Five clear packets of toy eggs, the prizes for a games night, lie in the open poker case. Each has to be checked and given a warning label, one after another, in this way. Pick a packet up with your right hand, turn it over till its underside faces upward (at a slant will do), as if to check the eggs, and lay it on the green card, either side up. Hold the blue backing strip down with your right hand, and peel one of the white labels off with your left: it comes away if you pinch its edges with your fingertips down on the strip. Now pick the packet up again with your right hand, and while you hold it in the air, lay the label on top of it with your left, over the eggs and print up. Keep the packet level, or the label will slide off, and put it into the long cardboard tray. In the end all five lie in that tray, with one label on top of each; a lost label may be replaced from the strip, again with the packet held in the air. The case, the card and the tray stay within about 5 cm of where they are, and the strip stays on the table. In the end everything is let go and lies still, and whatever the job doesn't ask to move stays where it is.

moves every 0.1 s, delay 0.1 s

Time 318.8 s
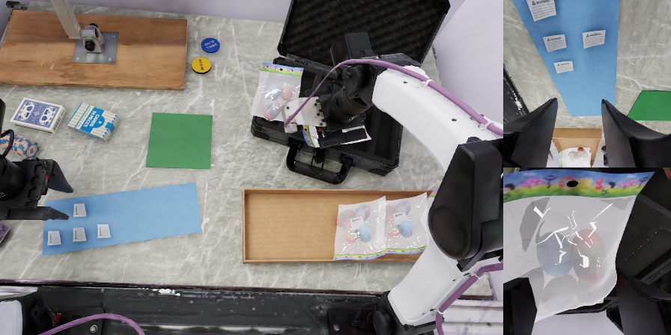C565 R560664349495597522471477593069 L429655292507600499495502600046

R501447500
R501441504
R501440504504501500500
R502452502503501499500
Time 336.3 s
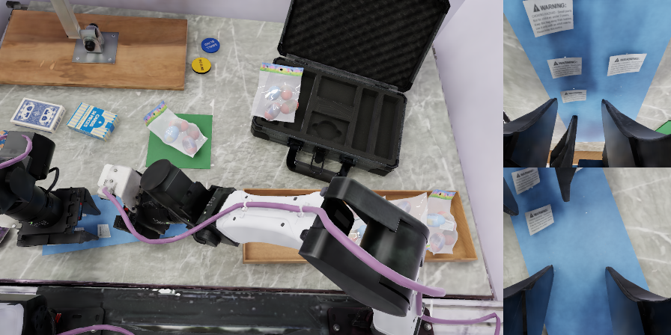C565 R453676294419557510513500599053 L436673287507600499490502600046

R505514498499502498500
R505514498499502497500
R505514497499502496500
R506514497499501495500
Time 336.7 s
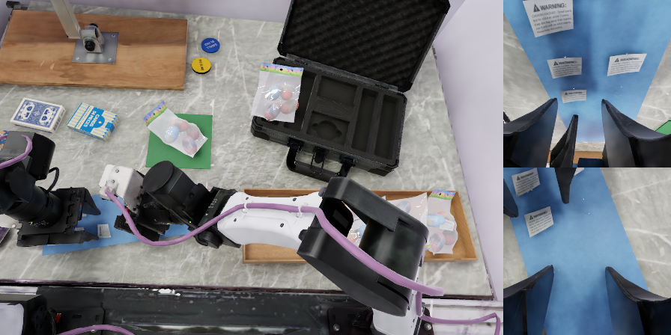C565 R452676294417555511513500599053 L436673287507600499490502600046

R506513496499501495500
R507514496498501495500
R507514496498501495500
R507513496498501495500
R507513496498501495500 L505502499
R507513496498501495500 L509505498
R507513496498501495500 L512507498
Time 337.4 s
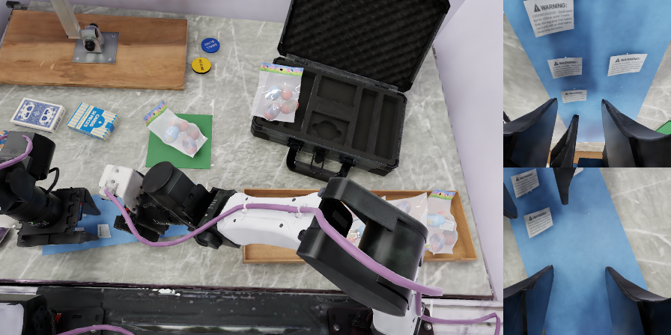C565 R452676294417555512514499599053 L437673287507600499491502600046

R507513496498501495500 L512509500
R507513496498501495500 L508509503
R507513496498501495500 L505510504
R507513496498500495500 L503510504
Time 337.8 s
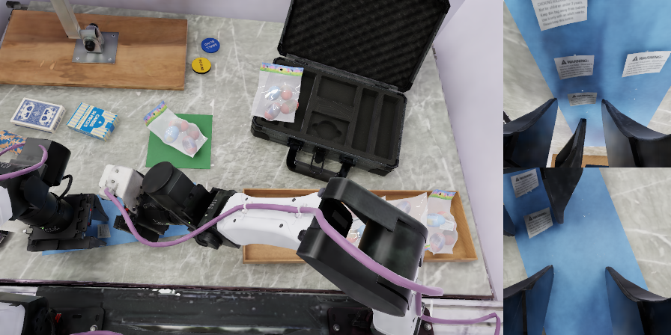C565 R452676294417555512514499599053 L440676285507600497491504600046

R507513496498500495500 L502510503
R507513496498500495500 L502507503
R507513496498500495500 L502506501
R507513496498500495500 L502506501
R507513496498500495500 L502506501
R507513496498500495500 L502506501501500500494
R507513496498500495500 L502506501501500500494
